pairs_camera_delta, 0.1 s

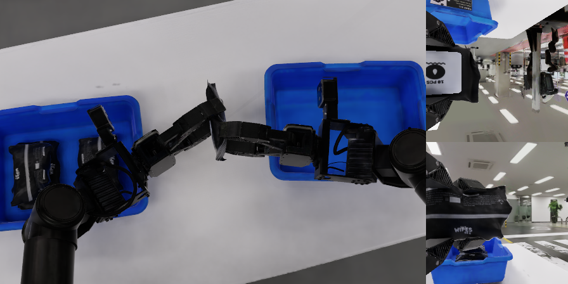R 9 -9 904, -99 -12 3, 0 28 96, 66. L 12 -52 918, 82 -55 14, -1 -27 -96, 64. Camera 1060, 0 -28 -96

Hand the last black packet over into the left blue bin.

R: grip=-7 | L: grip=-6
